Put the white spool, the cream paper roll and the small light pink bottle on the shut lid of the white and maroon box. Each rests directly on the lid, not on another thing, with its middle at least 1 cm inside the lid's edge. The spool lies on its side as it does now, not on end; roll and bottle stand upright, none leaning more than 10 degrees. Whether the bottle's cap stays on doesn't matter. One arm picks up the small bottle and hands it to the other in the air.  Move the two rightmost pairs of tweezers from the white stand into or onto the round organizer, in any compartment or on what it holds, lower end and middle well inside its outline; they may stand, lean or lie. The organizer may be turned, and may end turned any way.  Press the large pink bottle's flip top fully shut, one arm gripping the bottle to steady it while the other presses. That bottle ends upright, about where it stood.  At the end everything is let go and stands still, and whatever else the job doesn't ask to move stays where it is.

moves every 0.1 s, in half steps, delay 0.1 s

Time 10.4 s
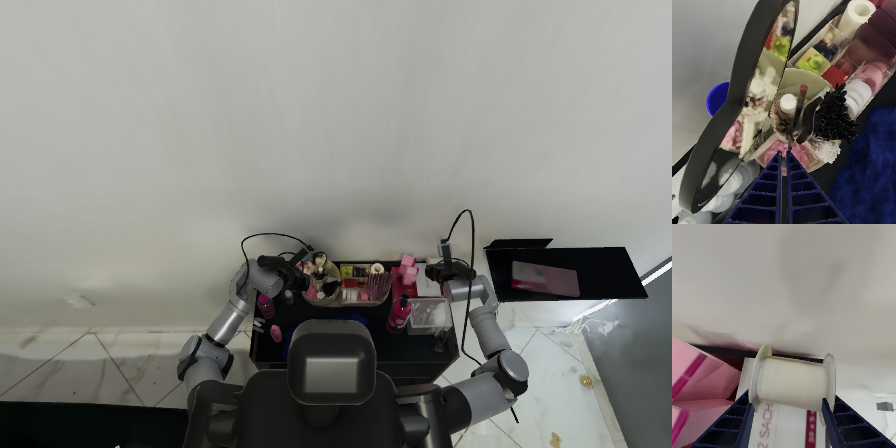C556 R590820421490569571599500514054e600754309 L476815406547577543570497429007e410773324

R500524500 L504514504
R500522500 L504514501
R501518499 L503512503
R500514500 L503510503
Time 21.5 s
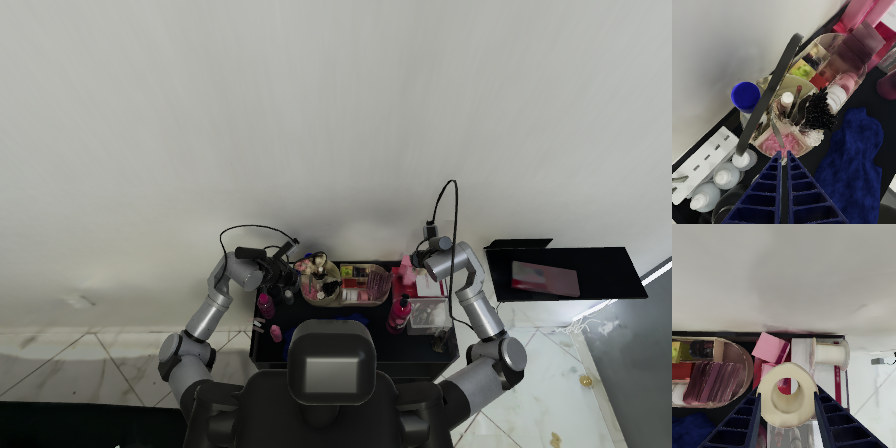C556 R573791411497583555600501505044e598746317 L470803402555574538568486428008e400766324

R558520493501498501500 L520538505
R577526489 L522546506
R551518492 L513532504497500500500
R541528494500502500500 L512528505
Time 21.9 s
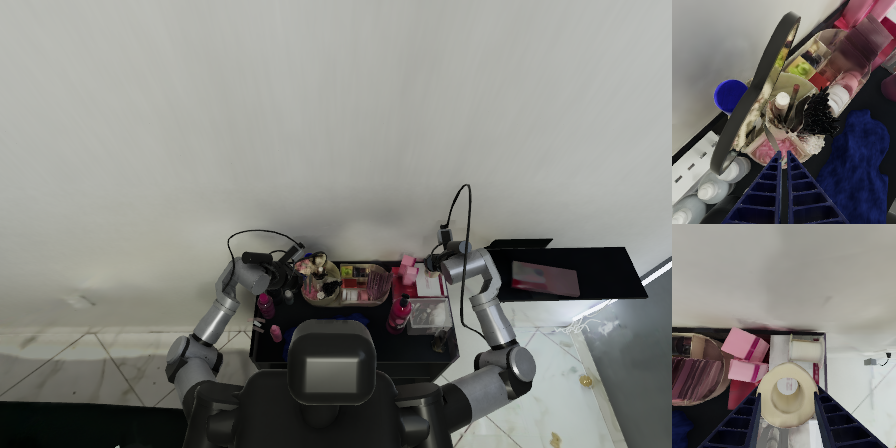C556 R584794410496583556600501507044e601746312 L474810403556574538568486428008e404770323

R545544495 L513532509
R559556491499500499500 L516538509
R537534495 L509524505
R517544496 L507518504
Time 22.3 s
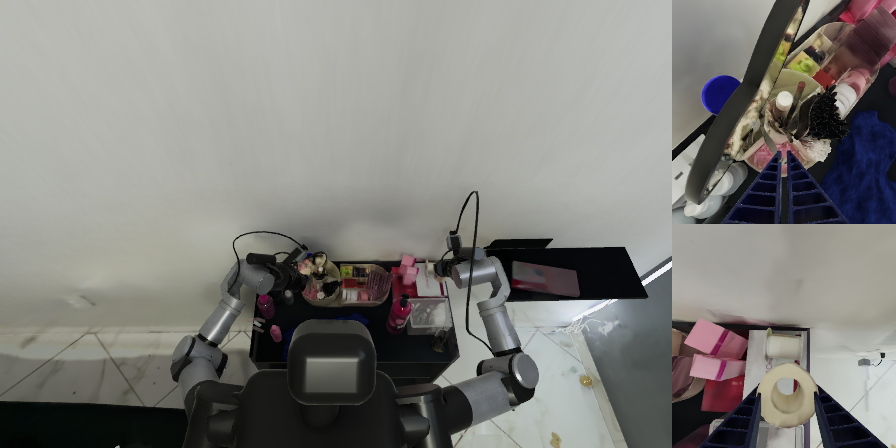C556 R593801409496582556600500508044e602748308 L476816405556574538568485428008e407771323

R508564500 L509518505
R510556492 L509514502
R504550493 L506508503
R503556500 L506506503
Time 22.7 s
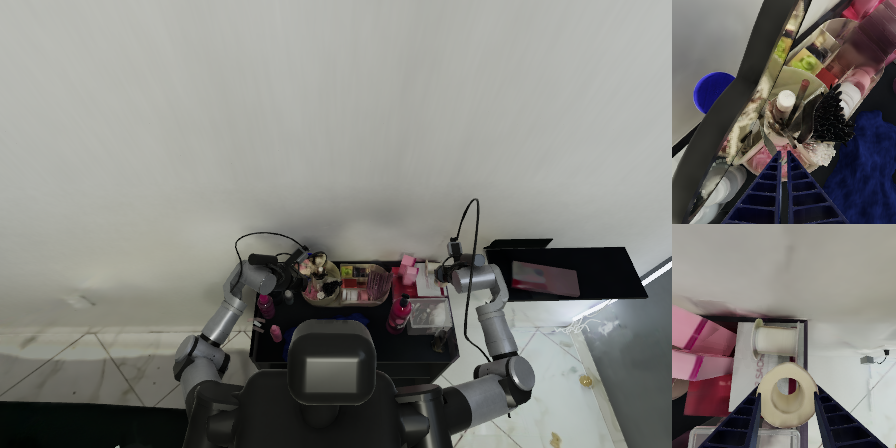C556 R595810409496582557600500507044e601752307 L477818406556574538568485428008e408772324

R501548493 L504506498500500500514
R503518494 L504502498500500500509
hold
L503500497
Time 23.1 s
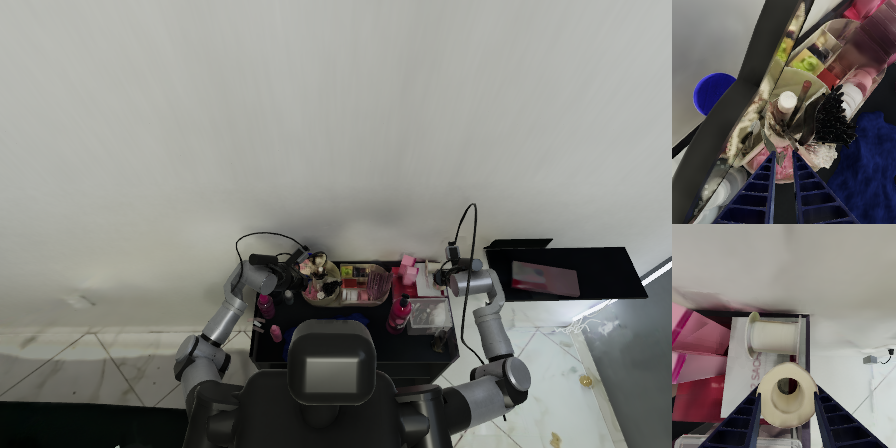C556 R595816409496583556600500507044e600754307 L477819406555574538568485429017e408772324

L491484489
L476466481
L462454476501500499504
L460450469
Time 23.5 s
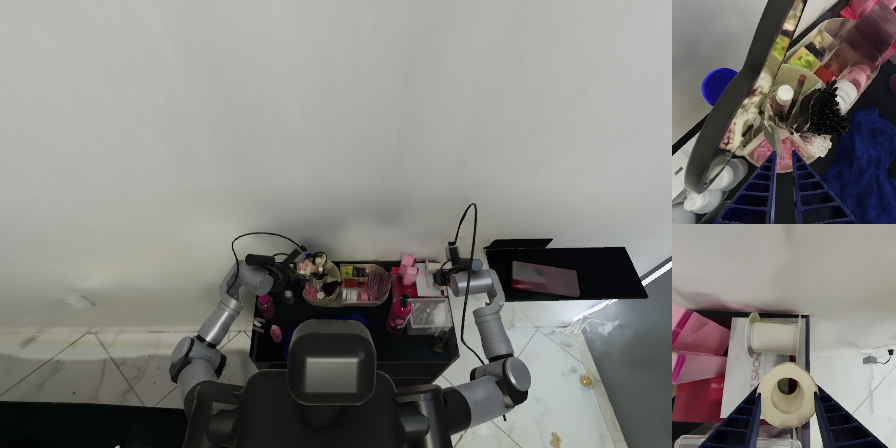C556 R595816409496582556600500507044e600754307 L474815403556574538568485428017e405771322

L475470480
L476480473506496497514
L466482454510492495514
L459480450511492497507
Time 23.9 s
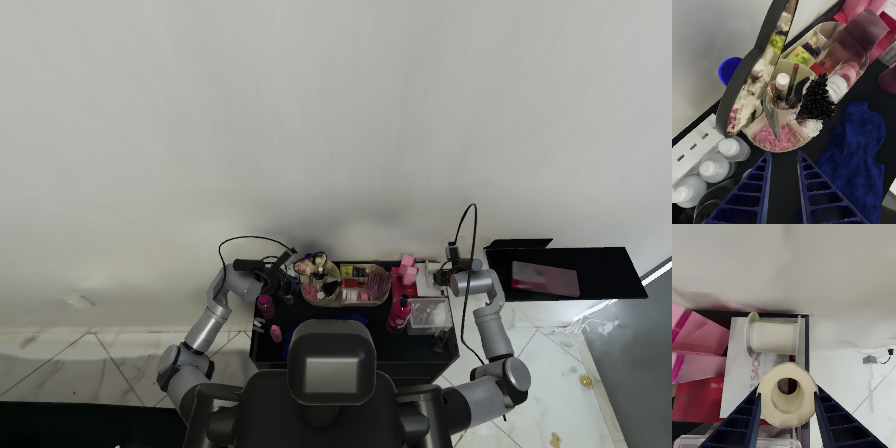C556 R595816409496582556600500507044e600754307 L467808397556572541569486429029e397771315

L463486445512492495513
L462494444514488494512e472526399
L464500441512488495507e482524395
L467500441514488494512
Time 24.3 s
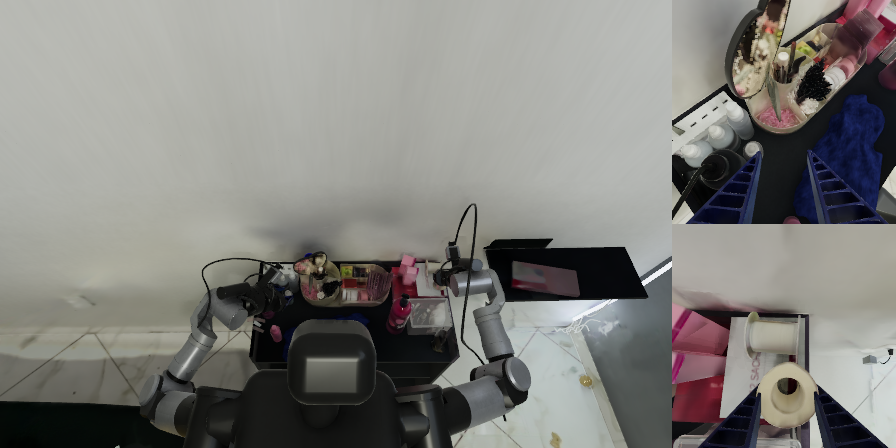C556 R595816409496582556600500507044e600754307 L459806386555566551574490434045e390775297

L466506439515488495512
L466510439515490495506
L469514439515490495500
L466522439515486495500
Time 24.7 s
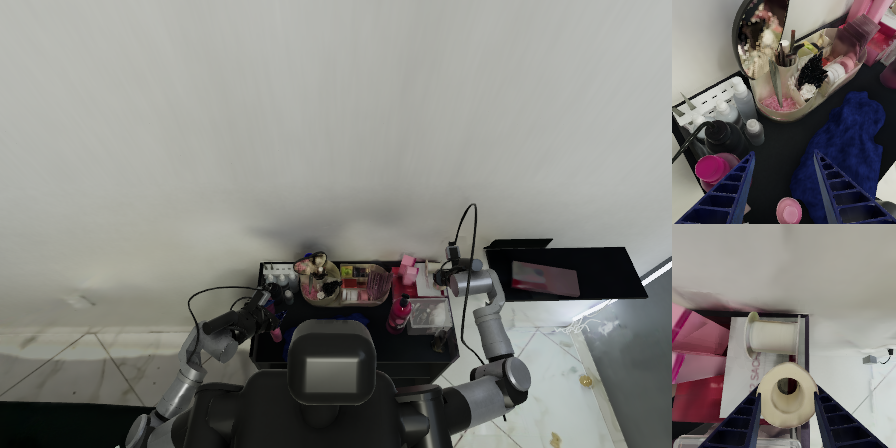C556 R595816409496582556600500507044e600754307 L452807374553557563579495439056e388776273

L467524441512488495500
L473536452511490497500
L481540467510490498500
L487544470506492497500
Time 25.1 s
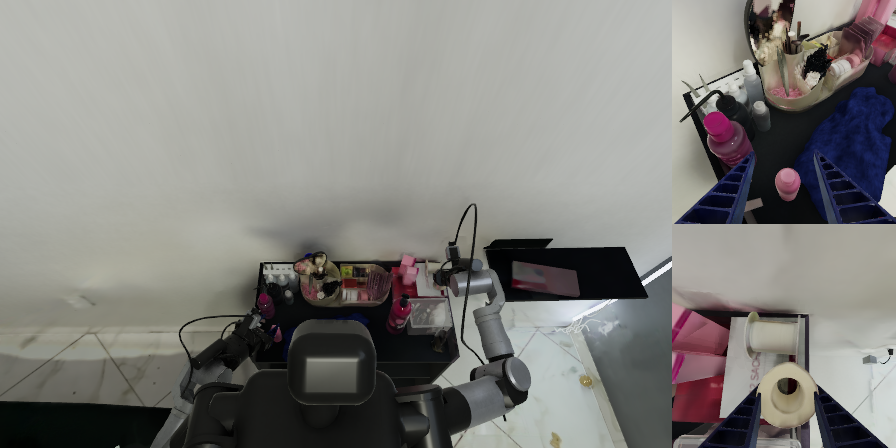C556 R595816409496582556600500507044e600754307 L447813364549548573583499445056e392772252

L490532478504496498500
L497530489
L503526500
L504520504
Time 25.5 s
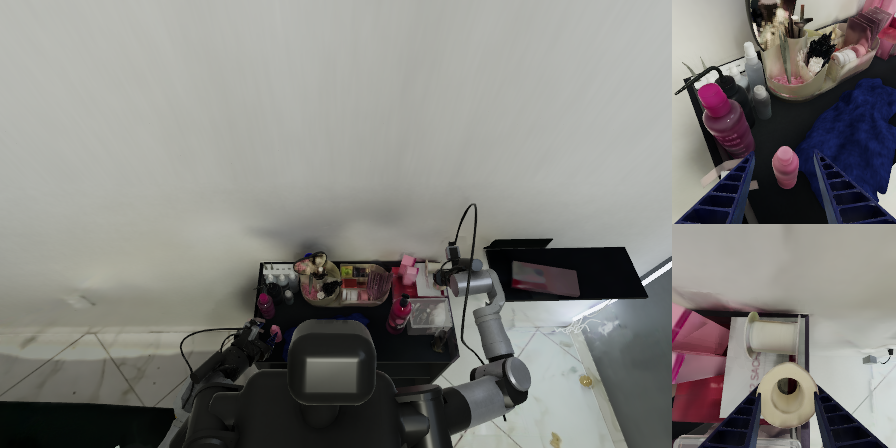C556 R595816409496582556600500507044e600754307 L445819361547546575585500447056e393770247

L502516504
L502514504
L503512503
L503510503
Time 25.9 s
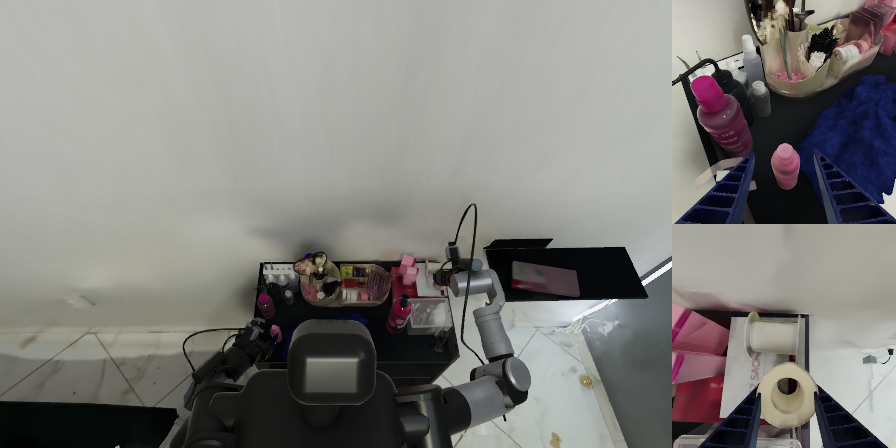C556 R595816409496582556600500507044e600754307 L446822362547546575585500447056e394771248

L503510503
L503510503
L501508501
L501504501
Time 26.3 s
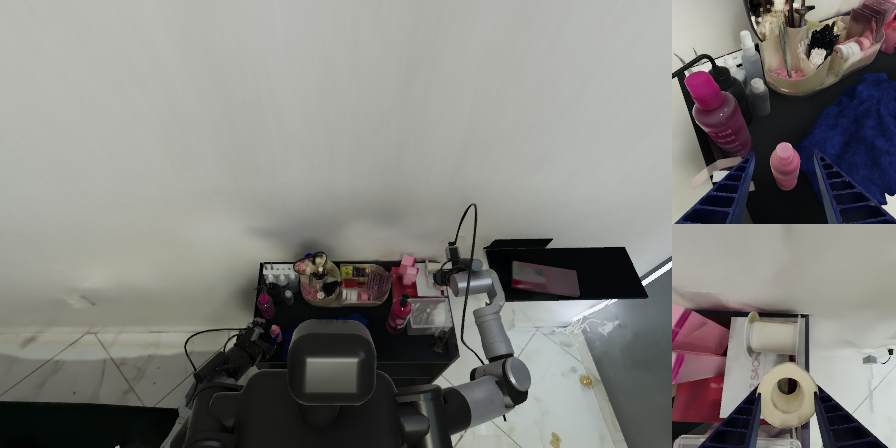C556 R595816409496582556600500507044e600754307 L446824362547546575585500447056e394772249

hold
hold
hold
R500500500500500500520 L504522504
R500500500500500500520 L508540510
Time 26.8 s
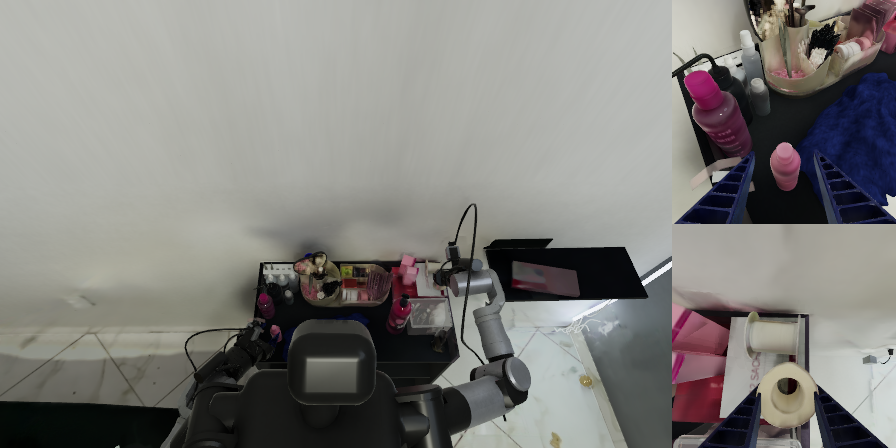C556 R595816409496582556600500507047e600754307 L446825363547546575585500447056e394773249

R499500499500500500513 L508542512
L506536511
R501478484 L506532508
R501456472 L506530508
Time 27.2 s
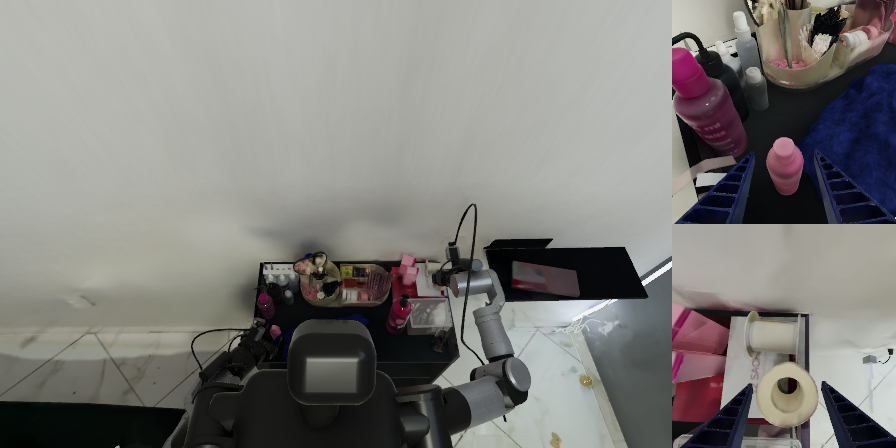C556 R595816408496583556600500507062e601754306 L447833365547546575585500447056e395775253

R500440465503498500500 L503518506501498499494
R491440462 L501506501501498499494
R493454469503496500500 L501502499499500499492
R475458474508490500500 L499500499500500500488
